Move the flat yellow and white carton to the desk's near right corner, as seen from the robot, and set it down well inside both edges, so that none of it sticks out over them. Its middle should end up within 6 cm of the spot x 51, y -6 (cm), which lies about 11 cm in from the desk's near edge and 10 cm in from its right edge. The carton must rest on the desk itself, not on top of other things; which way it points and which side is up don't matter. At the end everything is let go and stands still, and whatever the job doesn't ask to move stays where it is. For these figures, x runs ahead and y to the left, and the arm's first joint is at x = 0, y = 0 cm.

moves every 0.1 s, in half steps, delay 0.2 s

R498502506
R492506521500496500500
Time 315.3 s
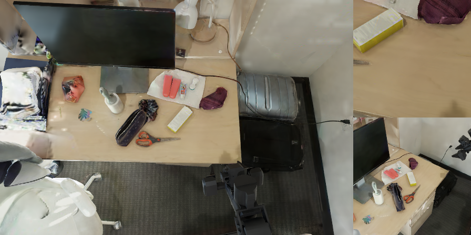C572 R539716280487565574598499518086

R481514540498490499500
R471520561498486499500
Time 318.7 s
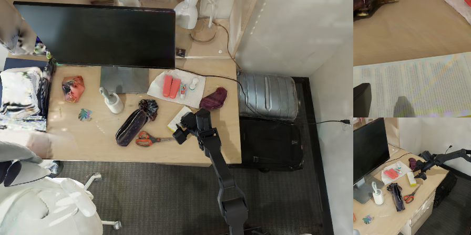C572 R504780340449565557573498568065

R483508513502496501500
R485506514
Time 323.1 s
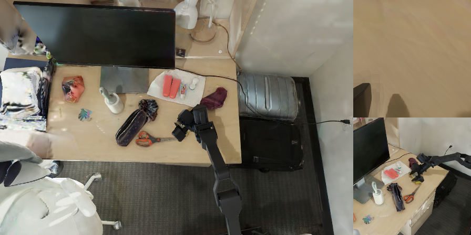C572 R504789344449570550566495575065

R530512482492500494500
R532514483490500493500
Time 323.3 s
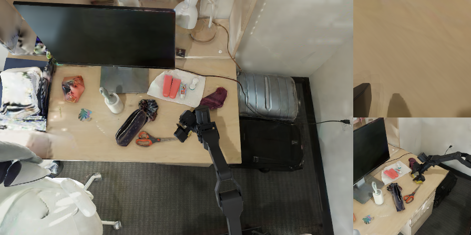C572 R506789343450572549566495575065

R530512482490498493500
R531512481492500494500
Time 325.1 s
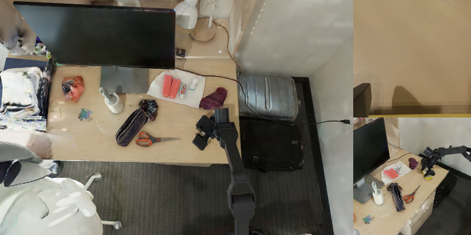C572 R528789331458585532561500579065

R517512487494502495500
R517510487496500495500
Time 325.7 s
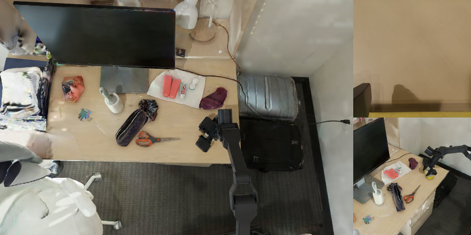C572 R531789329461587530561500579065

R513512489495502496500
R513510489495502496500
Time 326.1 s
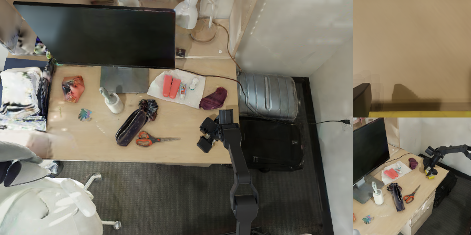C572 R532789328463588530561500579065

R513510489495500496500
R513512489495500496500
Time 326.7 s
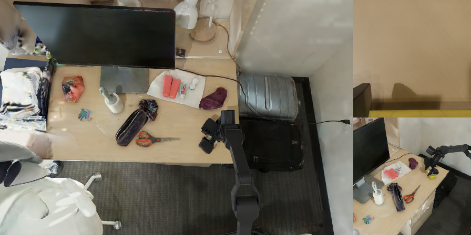C572 R535789326464589528561500579065

R506510495
R506510495
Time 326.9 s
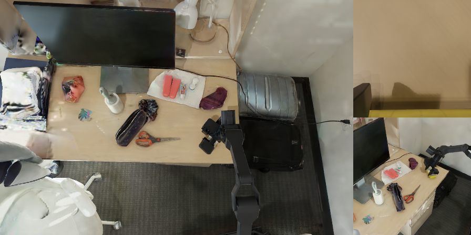C572 R535789326465589528561500579065

R506510495
R505510496
R504510495
R504510495
R504510495
R504510495
R504510495
R504510495
R504510495
R505510496
R504510495
R505510496
R502498497
R500488500
R498480503
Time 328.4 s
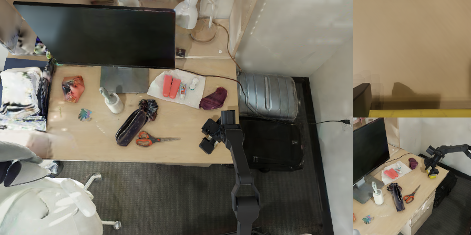C572 R535789326465590527561500579065

R495474504
R493468507
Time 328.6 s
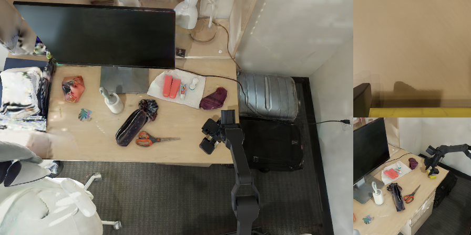C572 R536789325467591525562501579065

R494468505
R495468506
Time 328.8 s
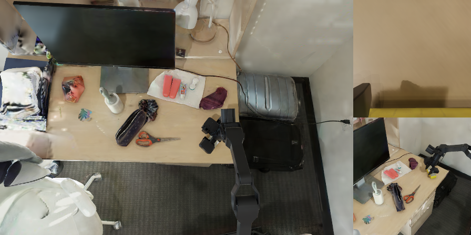C572 R535786326466591525562501579065

R496480505
R503478500502502501520
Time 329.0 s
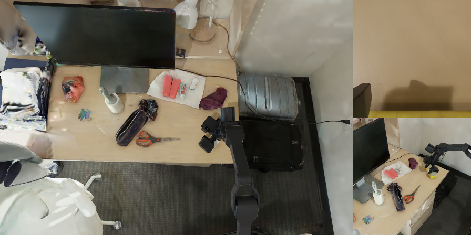C572 R534783326466591525562501579065

R509478494500504503520
R513474492502506501509
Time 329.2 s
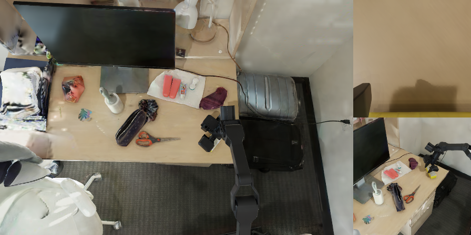C572 R534781326466591525562501579076

R513472492502506501500
R513474489500506500500
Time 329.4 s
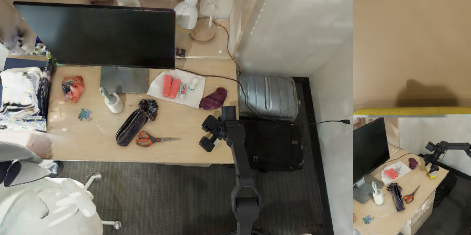C572 R536778325466590526564501577085

R514474491500506500500
R511472491502506501500
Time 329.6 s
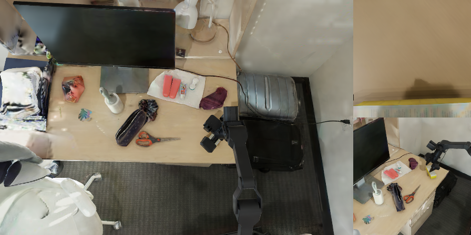C572 R537776324467590527565501576085

R513476492
R514478491502504501500
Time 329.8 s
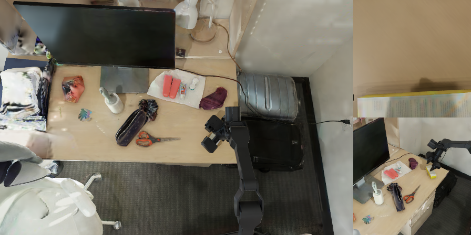C572 R538773323467590528566501575085

R517482487499506502500
R519480487499506502500
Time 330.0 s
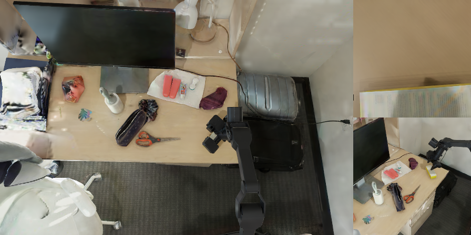C572 R539771323467590529567501574085

R519478487502506501500
R518478486
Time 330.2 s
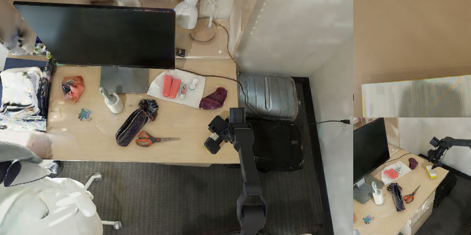C572 R541769321467590529569501573085

R518478486502504501500
R517478487502506501500
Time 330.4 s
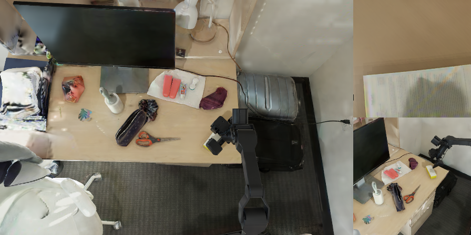C572 R543767320468590530570501571085

R517478487502506501500
R511488491
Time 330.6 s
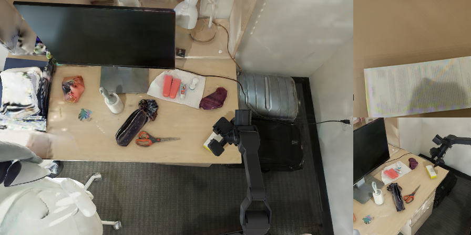C572 R545765319468589531571501570085

R504494498
hold
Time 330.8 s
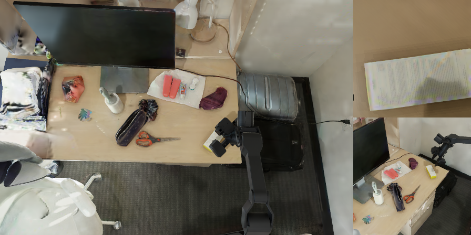C572 R546763318468589532572501569085

hold
hold
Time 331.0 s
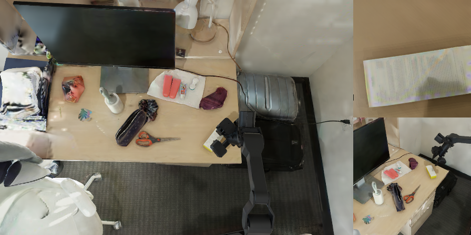C572 R546763318468589532572501569085

hold
hold
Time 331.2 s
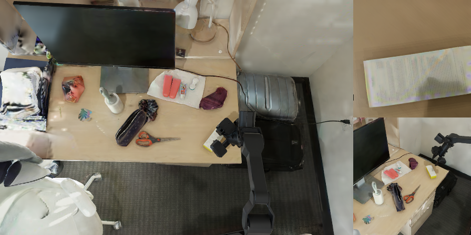C572 R546763318468589532572501569085

hold
hold
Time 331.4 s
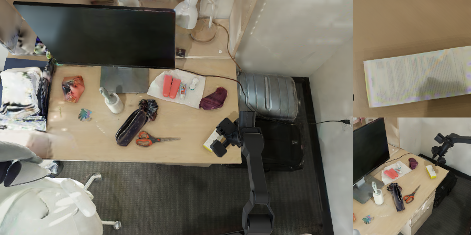C572 R546763318468589532572501569085

hold
hold
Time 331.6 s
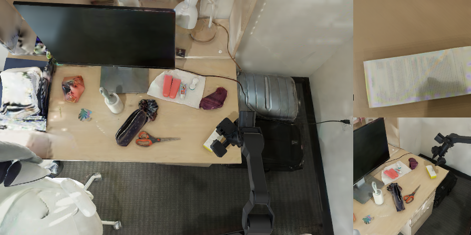C572 R546763318468589532572501569085

hold
hold
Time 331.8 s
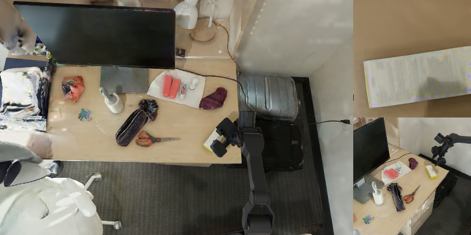C572 R546763318468589532572501569085

hold
hold
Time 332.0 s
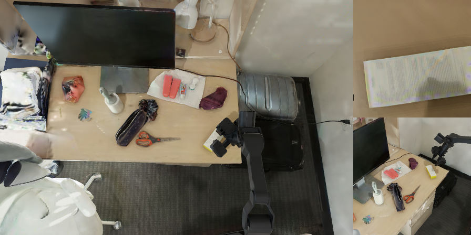C572 R546763318468589532572501569085

done
